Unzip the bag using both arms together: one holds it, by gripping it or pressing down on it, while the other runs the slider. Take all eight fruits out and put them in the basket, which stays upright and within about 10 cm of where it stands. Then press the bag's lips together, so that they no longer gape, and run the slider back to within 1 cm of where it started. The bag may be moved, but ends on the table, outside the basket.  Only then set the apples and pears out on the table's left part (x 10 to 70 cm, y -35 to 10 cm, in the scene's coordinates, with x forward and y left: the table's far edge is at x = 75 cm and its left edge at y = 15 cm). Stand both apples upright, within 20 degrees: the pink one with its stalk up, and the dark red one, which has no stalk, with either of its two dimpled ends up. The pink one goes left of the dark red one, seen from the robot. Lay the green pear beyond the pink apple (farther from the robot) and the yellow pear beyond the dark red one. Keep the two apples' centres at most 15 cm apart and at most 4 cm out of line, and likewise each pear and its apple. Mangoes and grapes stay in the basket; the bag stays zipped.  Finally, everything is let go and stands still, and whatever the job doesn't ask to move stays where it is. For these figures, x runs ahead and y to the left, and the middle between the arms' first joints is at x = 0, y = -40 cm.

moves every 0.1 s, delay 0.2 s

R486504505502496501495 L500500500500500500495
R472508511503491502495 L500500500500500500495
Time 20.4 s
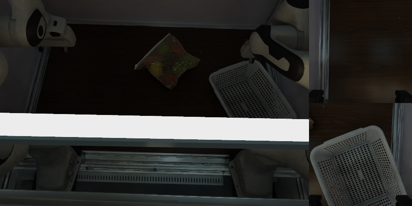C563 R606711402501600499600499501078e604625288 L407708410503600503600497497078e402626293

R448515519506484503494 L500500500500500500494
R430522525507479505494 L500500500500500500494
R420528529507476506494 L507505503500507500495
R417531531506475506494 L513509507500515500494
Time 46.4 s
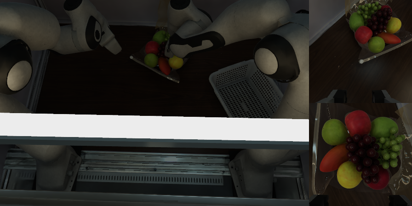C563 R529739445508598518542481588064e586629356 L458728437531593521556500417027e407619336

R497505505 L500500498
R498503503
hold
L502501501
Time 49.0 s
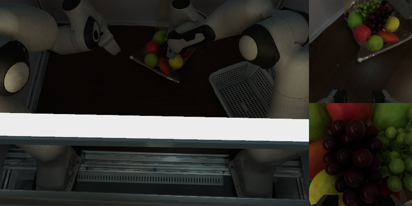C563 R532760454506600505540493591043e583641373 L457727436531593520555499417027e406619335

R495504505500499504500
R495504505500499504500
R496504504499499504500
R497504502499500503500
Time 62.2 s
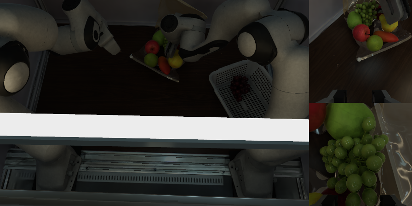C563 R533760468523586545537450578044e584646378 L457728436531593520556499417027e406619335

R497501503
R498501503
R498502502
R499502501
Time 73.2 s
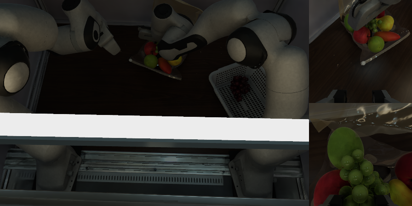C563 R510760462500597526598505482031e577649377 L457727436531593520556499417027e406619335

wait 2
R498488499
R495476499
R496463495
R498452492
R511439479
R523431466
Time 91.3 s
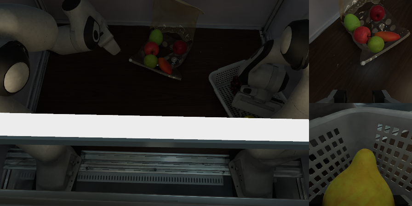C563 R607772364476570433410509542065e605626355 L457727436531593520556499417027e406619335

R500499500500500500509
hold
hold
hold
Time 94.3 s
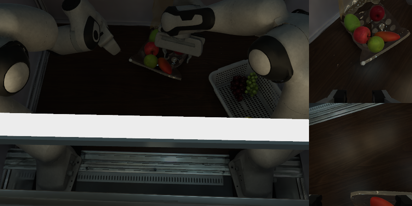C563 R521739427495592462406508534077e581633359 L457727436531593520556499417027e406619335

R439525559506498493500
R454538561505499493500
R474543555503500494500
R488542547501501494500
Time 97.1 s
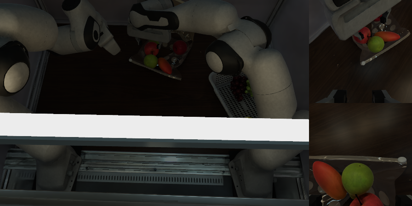C563 R498753452504595470407514533077e564660379 L457727436531593520556499417027e406619335

R506541488500514502500
R502539488500509503500
R499537489500506503500
R497535490500504503500
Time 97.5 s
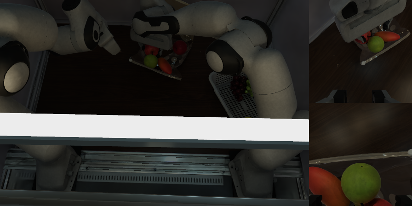C563 R500763449502596471412516544077e564661379 L457727436531593520556499417027e406619335

R496534491500504503500
R496525494500503503500
R496517497500503503500
R496510500500503503500
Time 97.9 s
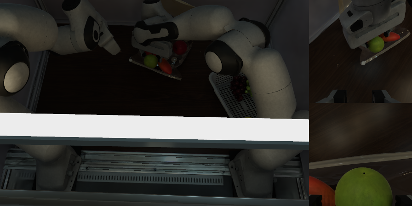C563 R501772446502595470412516546077e564662380 L457727436531593520556499417027e406619335

R496507501500503503500
R496506501500502503500
R496506501500502503500
R497506501500502502500
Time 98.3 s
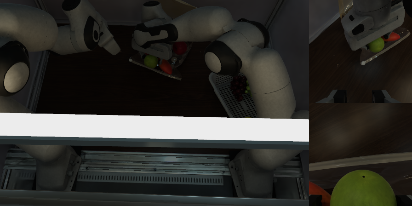C563 R500773446501595470413515546077e564663380 L457727436531593520556499417027e406619335

R499505501
R500504501
R501502501
R501502501
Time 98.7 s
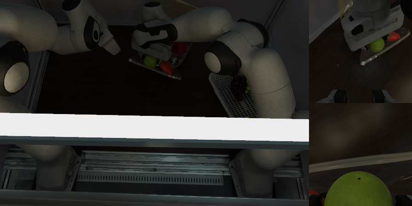C563 R499774446499595470413514548077e563663380 L457727436531593520556499417027e406619335

R501502501
hold
hold
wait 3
R500500500500499500495
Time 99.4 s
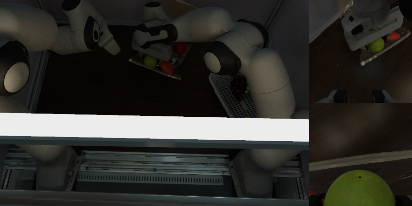C563 R500774446499595470413514548077e563663380 L457727436531593520556499417027e406619335

R499499500500499500495
R499499500500500500494
R499498500500500500494
R499498500500500500495
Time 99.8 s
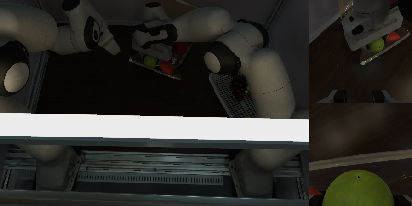C563 R500775446499595470413514548070e563664380 L457727436531593520556499417027e406619335

R499498500500500500494
R499498500500500500494
R499498500500500500495
R500498500500500500495
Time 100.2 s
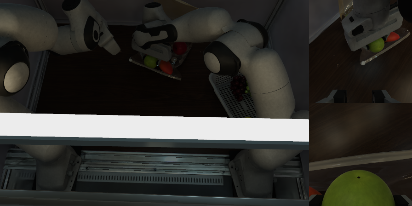C563 R500775446499595470413514548065e563664380 L457727436531593520556499417027e406619335

R500498501500500500507
R500498501
R496483498
R493468495
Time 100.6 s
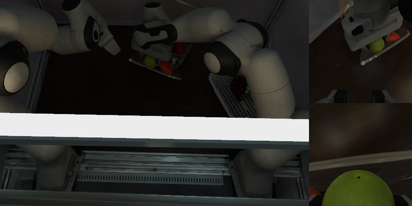C563 R500775446499595470413513548065e563663380 L457727436531593520556499417027e406619335

R492449492
R494435489499502499500
R504421487498504498500
R514414486497506497500
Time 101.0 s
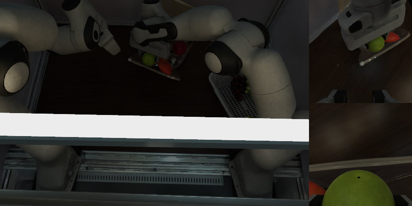C563 R497765446498596471413512547065e564659377 L457727436531593520556499417027e406619335

R539426478496508496500
R560442469496511495500
R580467461495512495500
R592485454495513494500
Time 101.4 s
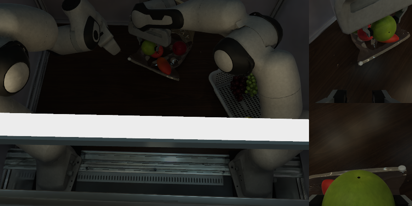C563 R500742444498596471415514551065e570647371 L457727436531593520556499417027e406619335

R596495449495513494500
R595499447496513495500
R593499446497513496500
R592498446497513496500
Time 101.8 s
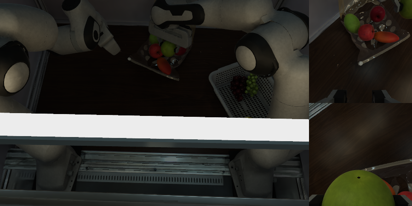C563 R525738434499594465423522560065e581634361 L457727436531593520556499417027e406619335

R591497446497512497500
R590497447498512497500
R589498448498511498500
R588498448498511497500
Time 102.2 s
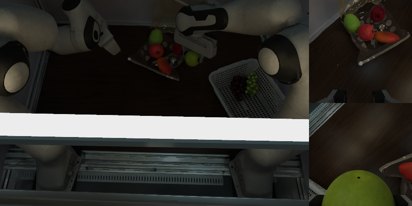C563 R551738422498592461432528568065e591626350 L457727436531593520556499417027e406619335

R588499448498510497500
R588499449498510497500
R589499449498509496500
R588499449497509495500
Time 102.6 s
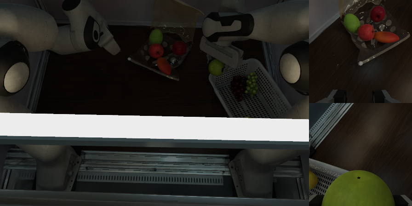C563 R575738410494590457442532575065e600621338 L457727436531593520556499417027e406619335

R587499449497508495500
R586499448496508496500
R584501448495509496500
R583503448495509496500
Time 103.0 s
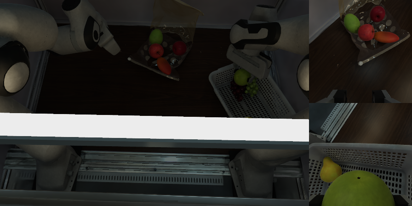C563 R601738398492589455452536580065e607619327 L457727436531593520556499417027e406619335

R571521447495508496500
R560539447495507497500
R539558451496504497500
R524571456496502497500
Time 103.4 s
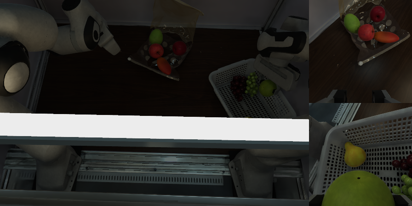C563 R624742385487587453462540584065e611619322 L457727436531593520556499417027e406619335

R512569464496500497500
R508563471495499497500
R506549478496498498500
R504539483497498499500
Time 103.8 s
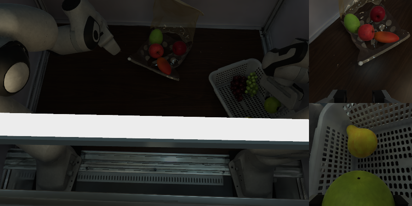C563 R629759376486587453467541585065e612620331 L457727436531593520556499417027e406619335

R502530486497498500500
R500524487
R499517489
R498512491
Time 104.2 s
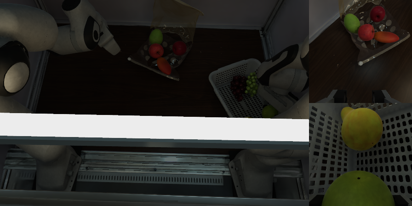C563 R630768373488586451466543584065e612622342 L457727436531593520556499417027e406619335

R498508492
R497506493
R497505494
R497505494
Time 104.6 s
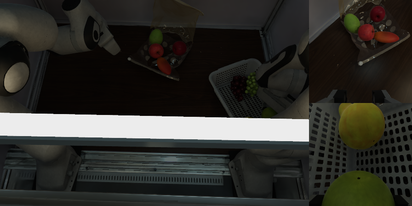C563 R630770372488586450466543583065e612623345 L457727436531593520556499417027e406619335

R498505494
R498504495
R499502496
R500501498
hold
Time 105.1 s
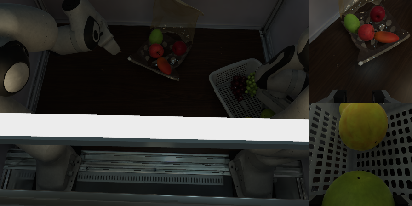C563 R629771371488586450465544583065e612623346 L457727436531593520556499417027e406619335

hold
hold
hold
R499499500501500500514
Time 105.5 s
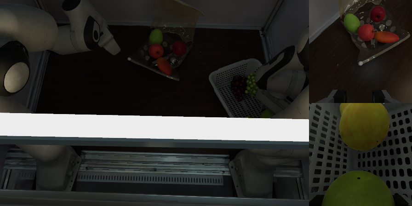C563 R629772371488586450465544583065e613623346 L457727436531593520556499417027e406619335

R500499500501500500514
R500499500500500500509
hold
hold
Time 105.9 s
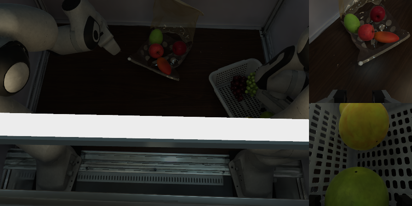C563 R629772371488586450465544583079e613623346 L457727436531593520556499417027e406619335

hold
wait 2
R500483504
R500468509
R497445518502498499500
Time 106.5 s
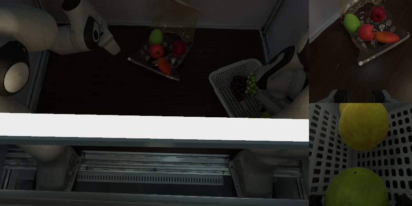C563 R629771371488586450465544583077e612622344 L457727436531593520556499417027e406619335

R496428526504496498500
R484422534507493496500
R473422538509491495500
R453443540511488494500
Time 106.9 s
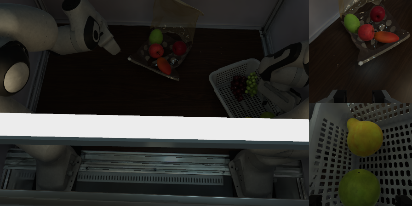C563 R628756378488587452462541583077e611620331 L457727436531593520556499417027e406619335

R438464541511486493500
R426483541511486494500
R421495542511486495500
R421501545511486496500
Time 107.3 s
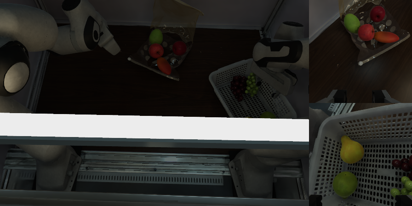C563 R613741391498593462452532582077e609619318 L457727436531593520556499417027e406619335

R422503547511487496500
R422505549511487497500
R421506551511488498500
R420507552510488499500
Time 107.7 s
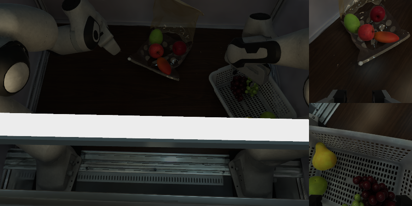C563 R589740403506597477440522576077e605619322 L457727436531593520556499417027e406619335

R419507552510488499500
R418508553511487500500
R418508554511487499500
R419508555512486499500
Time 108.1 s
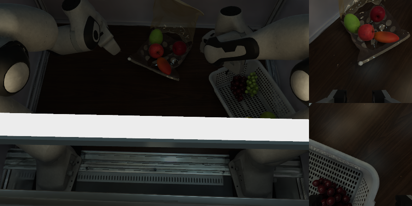C563 R566740417508599490429512569077e599620333 L457727436531593520556499417027e406619335

R419508556512487499500
R420509559512487500500
R420509560512487501500
R420509562513486501500
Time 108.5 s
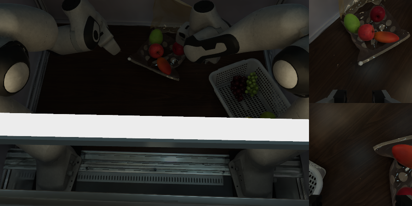C563 R543739431507600504419503558077e591624345 L457727436531593520556499417027e406619335

R419509563513486502500
R420511566513486502500
R421513568513486503500
R440524572511489502500
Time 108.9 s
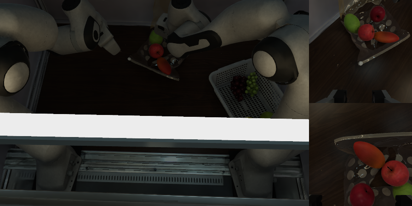C563 R521739447502599517411494545077e583631358 L457727436531593520556499417027e406619335

R457535575509491502500
R475537566507493501500
R486534557506495500500
R491523540504496499500
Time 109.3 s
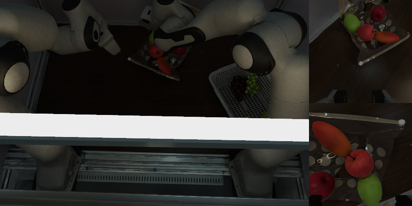C563 R508745464496597525407487536077e576642369 L457727436531593520556499417027e406619335

R492512526504497499500
R492504516503498499500
R492501511503498499500
R493500509503498499500
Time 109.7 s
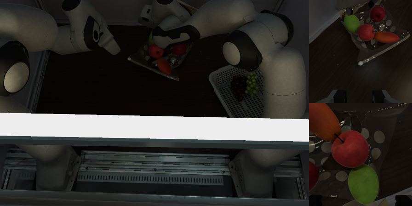C563 R508751472495596526407486534077e574649376 L457727436531593520556499417027e406619335

R494502507503498498500
R495503506
R496503503
R497502502
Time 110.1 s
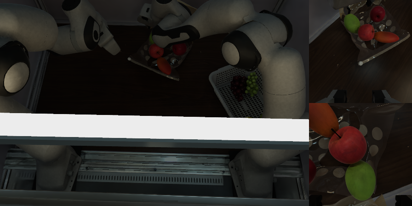C563 R507751474496596528406487531077e573650377 L457727436531593520556499417027e406619335

hold
hold
hold
R502499499
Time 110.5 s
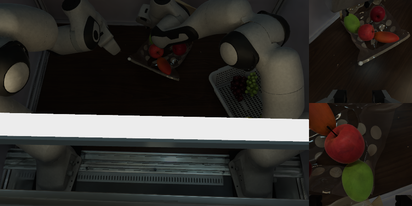C563 R506751474496596529406487531077e573652377 L457727436531593520556499417027e406619335

R502499499
R502499499
R501499499
R501499499
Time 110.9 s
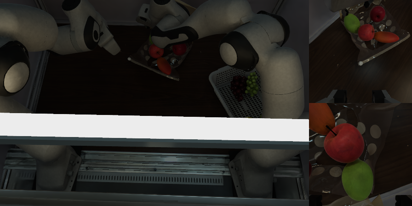C563 R506751474496596529406487532077e572652378 L457727436531593520556499417027e406619335

R501499498
R501499498
R502513505
R503527511
R503536514
R500541517
R496540518
R494538518
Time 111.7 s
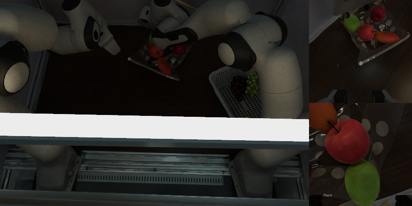C563 R508758476499596528406489532077e572655380 L457727436531593520556499417027e406619335

R493534517501500503500
R493532517501500503500
R493522514502500503500
R494513512502500503500
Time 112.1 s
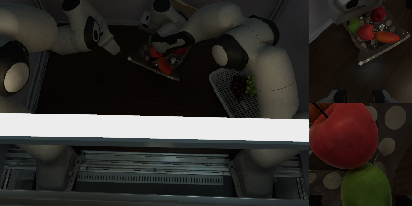C563 R508769479499596527406490533077e570662383 L457727436531593520556499417027e406619335

R495506509502500503500
R496503507
R496502506
R497503505
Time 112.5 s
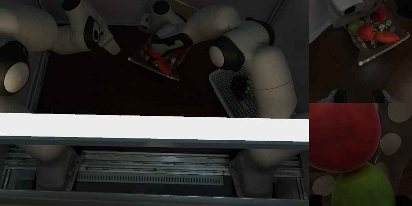C563 R508771480498596527406489533077e569666385 L457727436531593520556499417027e406619335

R497503504
R499503503
R500502502
hold
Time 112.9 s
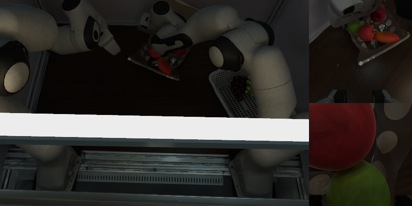C563 R507772481497596529406487532077e569667385 L457727436531593520556499417027e406619335

hold
hold
hold
hold
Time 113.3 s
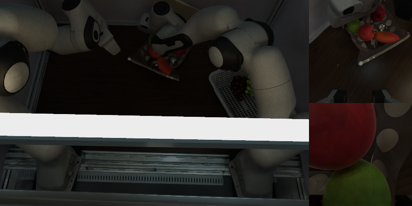C563 R507772482496596529406486533077e569667386 L457727436531593520556499417027e406619335

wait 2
R499499499499499500495
R499499499499499500495
R500499499499499500494
R501500500500499499494
R501500500500499499495
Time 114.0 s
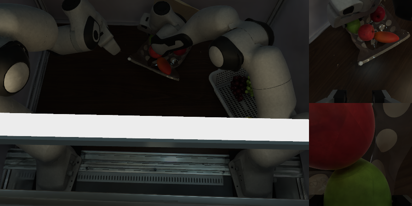C563 R507772482496596529406486533070e569667386 L457727436531593520556499417027e406619335

R501500499500499499494
R501500499500500499495
R501500499500500499494
R501500499500500499507
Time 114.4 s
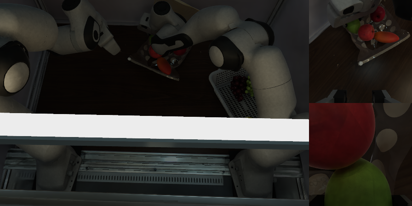C563 R507772482496596529406486532064e569667386 L457727436531593520556499417027e406619335

hold
hold
hold
hold
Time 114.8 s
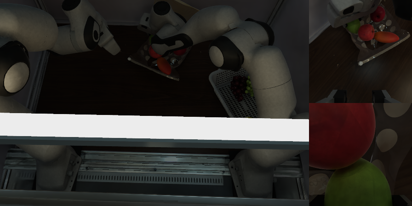C563 R507772482496596529406487532064e570666385 L457727436531593520556499417027e406619335

R498485494
R495470489
R494449476499500500500
R496433464497500500500
R501424450496500500500
R507420441495501501500
R527434432492502501500
